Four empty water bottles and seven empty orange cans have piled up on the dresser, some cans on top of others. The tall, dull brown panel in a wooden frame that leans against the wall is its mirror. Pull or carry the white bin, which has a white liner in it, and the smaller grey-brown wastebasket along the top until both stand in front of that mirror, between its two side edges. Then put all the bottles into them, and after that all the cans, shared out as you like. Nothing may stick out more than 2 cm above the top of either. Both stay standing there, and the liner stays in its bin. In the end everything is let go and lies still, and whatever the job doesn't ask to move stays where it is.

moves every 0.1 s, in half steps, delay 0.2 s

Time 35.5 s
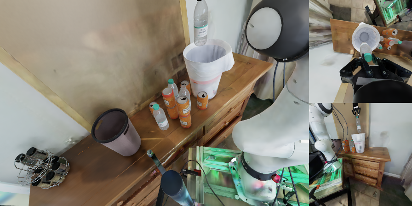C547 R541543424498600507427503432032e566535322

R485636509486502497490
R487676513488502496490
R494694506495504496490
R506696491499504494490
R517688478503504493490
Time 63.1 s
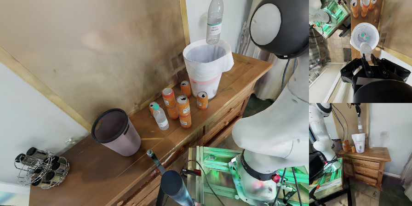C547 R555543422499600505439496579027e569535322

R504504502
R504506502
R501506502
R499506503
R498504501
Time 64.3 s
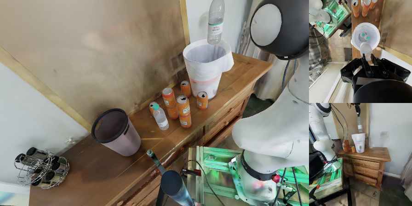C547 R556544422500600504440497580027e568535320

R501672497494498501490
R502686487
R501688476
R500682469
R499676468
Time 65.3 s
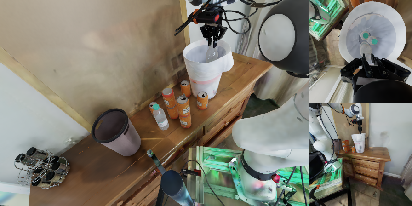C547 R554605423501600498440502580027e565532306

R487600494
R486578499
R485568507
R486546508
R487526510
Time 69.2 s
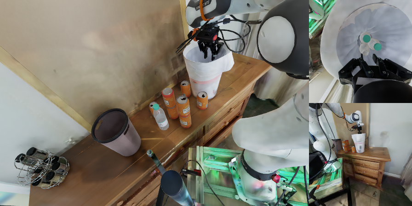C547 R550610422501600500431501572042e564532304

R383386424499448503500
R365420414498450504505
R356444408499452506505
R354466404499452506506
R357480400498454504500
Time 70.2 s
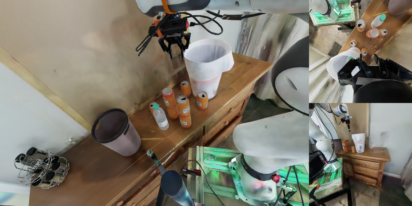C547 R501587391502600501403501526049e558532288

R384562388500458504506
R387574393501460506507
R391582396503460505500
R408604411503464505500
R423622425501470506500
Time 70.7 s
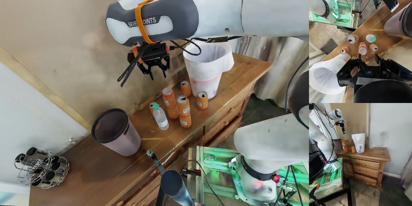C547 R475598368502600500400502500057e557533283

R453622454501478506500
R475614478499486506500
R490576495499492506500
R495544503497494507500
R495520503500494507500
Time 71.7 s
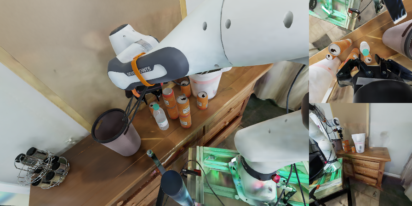C547 R467618360501600500401501489057e556533283

hold
hold
hold
hold
hold
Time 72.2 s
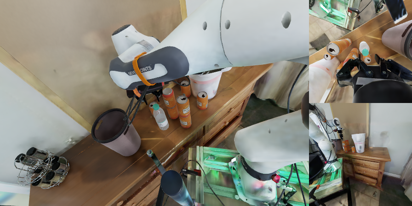C547 R467619360500600499401500488057e557533283

hold
hold
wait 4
R503520501
R504540500
R506558501
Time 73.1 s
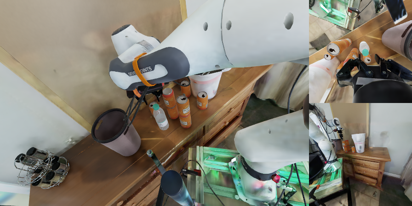C547 R467619360500600500401500488057e557533283

R504570500
R501560497
R496548498
R492530498
R489518497
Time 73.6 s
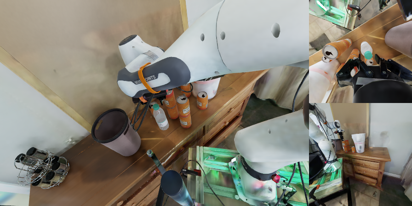C547 R469628360500600500401501489057e557533283

R487512498
R487508498
R487508498500498500460
R487508498500498500460
R489508497500498500460
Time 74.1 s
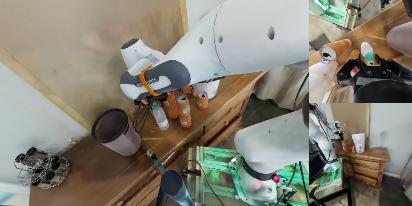C547 R469630360500600501401500489050e556533283

R490506499498498501460
R494504501500500500466
R497504502500500500468
R497504502500500500468
R498504501499500498468
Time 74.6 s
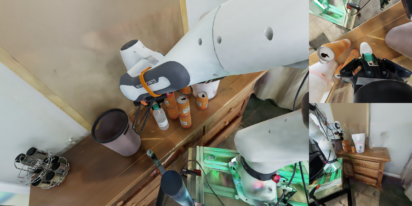C547 R468630360500600501401500488033e556533284

R499504503
R499504503
R499504503
R499504503
R499468503
R501432502
R501380502
R506334501
R510306501
R515294498
R521294499
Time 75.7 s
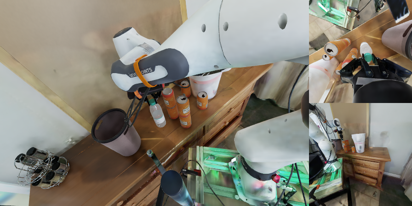C547 R466614360499600500401499488033e557533284

R526298500
R540304511
R552308520
R570318534
R587326545498496497490
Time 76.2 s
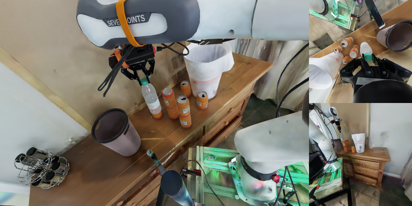C547 R469579361499600501401499488033e558533284

R607344559496496498490
R622360566496494498490
R637382571496494498490
R647398574498494497490
R654420574498494497490
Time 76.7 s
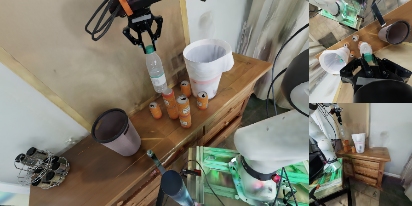C547 R486553372499600501401499488033e559532291

R658434574498496497490
R663448574498496497490
R663458574498494497490
R663468574500494496490
R663476574500494496490
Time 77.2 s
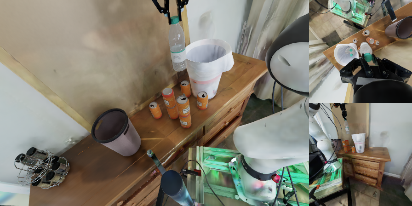C547 R517543391498600501401499487033e562531300

R661484575498494497490
R658490574498494497490
R634492561
R612494549
R570488525
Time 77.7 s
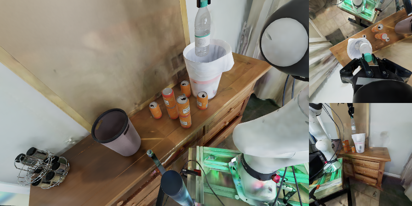C547 R543544406499600500401499486033e565532306

R538482505
R519478493
R512476485
R511476484
R511478484
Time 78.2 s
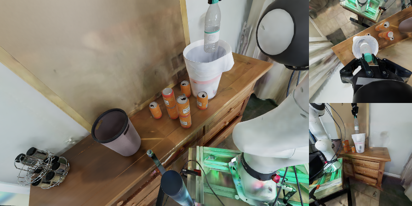C547 R550545411498600499401498485033e566532311

R511482484
R508488486
R504494491
R501500494
hold
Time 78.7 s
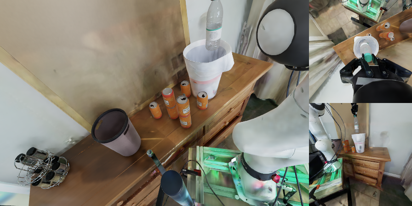C547 R551542409500600500401500484033e566532311

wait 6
R504536500
R506568499
R506592499
R505604497
R502600492
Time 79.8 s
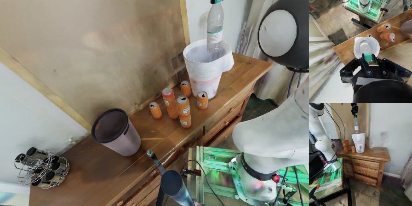C547 R552551410502600498401502484033e566532307

R498594489505500504490
R494590490506500506490
R492586491507502507490
R490586492505502509490
R491584494505502509490
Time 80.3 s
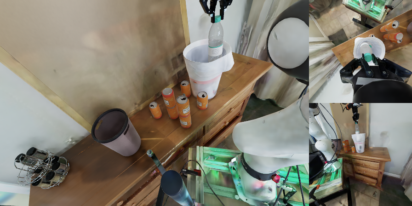C547 R553566410503600498401503483033e565531299

R491584496505502509490
R490584499505502509490
R487584498505502509490
R487582498504502507490
R486582499506502506490
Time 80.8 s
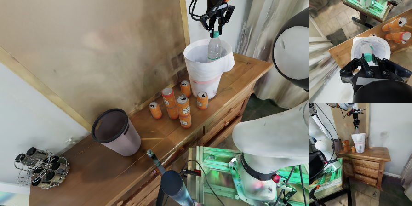C547 R553584410503600498401502483033e565531294

R487582501506502506490
R487586501506502506490
R487590501504502507490
R486592499504502507490
R486594499504504507490
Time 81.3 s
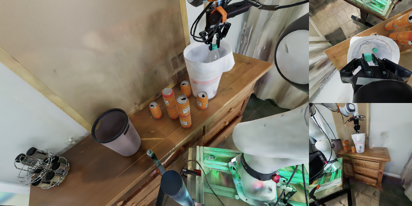C547 R553598411503600498402503482033e564531293

R485586502504504507490
R486578504504504507490
R486570508504504507490
R486564511504504507490
R486544508501504506490
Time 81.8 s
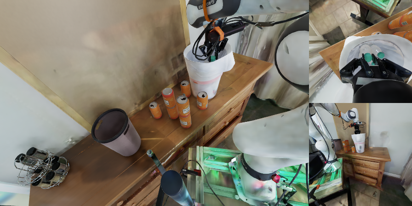C547 R552615411503600499402503482033e564531293

R486528508501506506490
R487514506501506506490
R487510506501506506490
R487510506501506506490
R487510506501506506490
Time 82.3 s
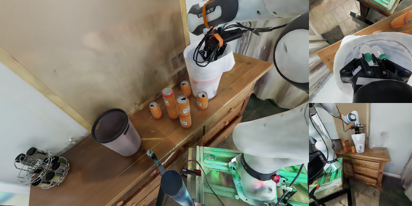C547 R552618412502600500402502482033e564531294

R489510505501506506490
R490508504500504504490
R490508504
R490508504
R490508504
R490506504500504504515
R490506504500504504515
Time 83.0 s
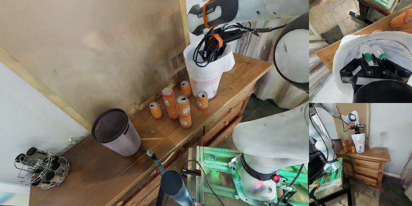C547 R551618412502600500402502482033e564531294

R490506504500504504515
R496504505501504502508
R501496506
R503492505
R504490502
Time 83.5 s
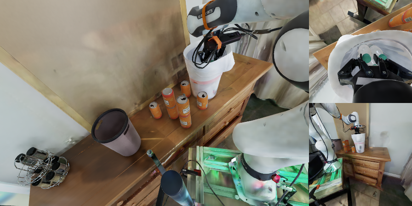C547 R550620412500600500401500484048e564531295

R503490501
R501490502
R500492500
R502494499
R501460497497496499500
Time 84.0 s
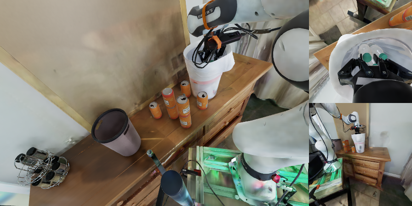C547 R550620413500600500401500484047e564531295

R502426496496492498500
R492380491492486498500
R485348488491480496500
R453344477488472496508
R425354469485466495508
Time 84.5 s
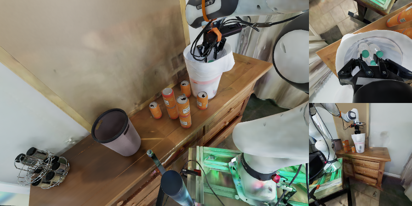C547 R549606412500600499402500482047e564531294

R389392460482460494515
R365426456481458493508
R355476451480458494514
R353512447479460492507
R364548438480464491511
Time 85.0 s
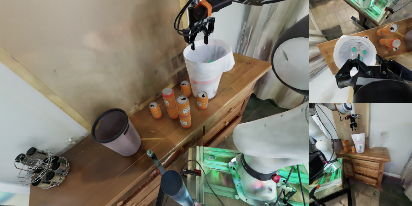C547 R525585401504600492409501459068e562531295

R372570433482466490505
R378582427484468489510
R383590424484470489506
R388598425485470488510
R392604431488470488505
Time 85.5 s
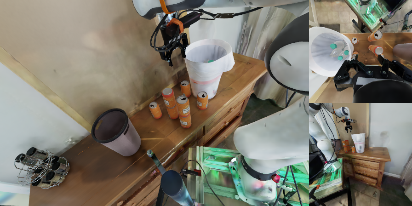C547 R499596386511598484420499440082e559532301

R422604457491476489505
R452602480495480491500
R482574502498488492500
R499548510501494494500
R506524513502496496500
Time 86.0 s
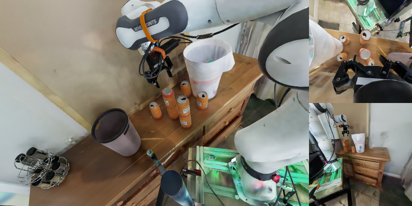C547 R485611377517596479428498430087e557533305

R505512511504496495500
R506510510504496495500
R506510510504496495500
R502510508
R500508504
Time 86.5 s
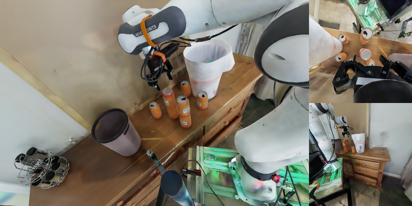C547 R486613378519596480429499430087e556533307

R501506502
R501504502
hold
hold
hold
